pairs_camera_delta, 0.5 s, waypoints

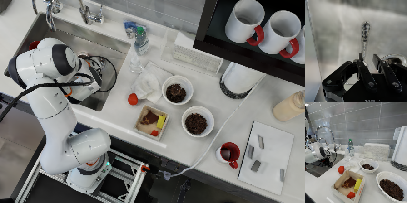R -330 -142 1610, 5 6 100, -97 -23 6, 27. Camera 1401, 0 -29 -96

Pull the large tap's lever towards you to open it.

position x=+10 y=-63 z=-133 rotation rx=+13.3 ry=+1.8 rz=-1.2 grip=+1
